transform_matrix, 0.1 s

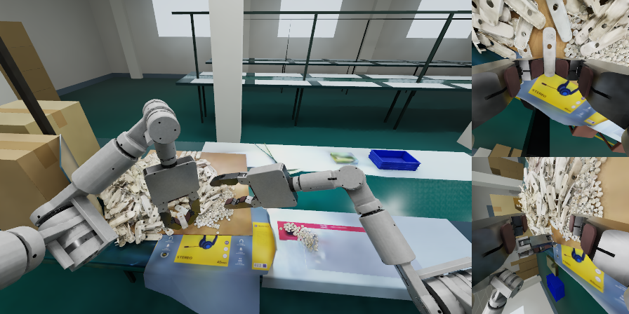R 611 56 120, 33 82 -46, -17 -43 -89, 101. L 533 198 36, 0 0 -100, 47 -88 0, 18. Base. Camera 57 -1 662, 83 0 -55, 0 -100 0
right matrix: 0.929 -0.174 0.326 0.611 -0.370 -0.430 0.824 0.056 -0.003 -0.886 -0.464 0.120; gripper: 0.101
left matrix: 0.883 0.469 -0.004 0.533 0.469 -0.883 0.000 0.198 -0.003 -0.001 -1.000 0.036; gripper: 0.018
base: 0.000 0.000 0.000

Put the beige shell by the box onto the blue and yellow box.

right matrix: 0.929 -0.175 0.326 0.611 -0.370 -0.430 0.824 0.056 -0.003 -0.886 -0.464 0.120
left matrix: 0.883 0.469 -0.004 0.533 0.469 -0.883 -0.001 0.198 -0.004 -0.001 -1.000 0.049; gripper: 0.017
